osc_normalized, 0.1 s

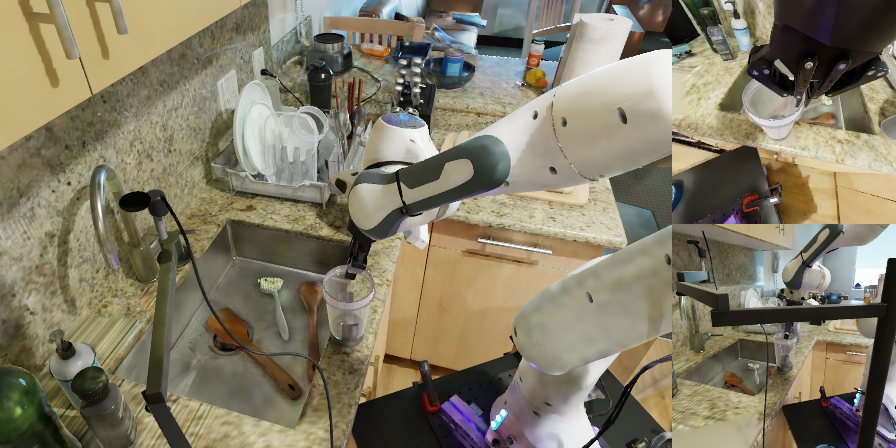R 317 243 296, 9 19 -98, 91 -42 0, 7. Camera -304 493 961, 73 -26 -63, -33 -94 0

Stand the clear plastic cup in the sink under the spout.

[0.047, 0.140, 0.028, 0.000, 0.000, 0.000, 0.99]
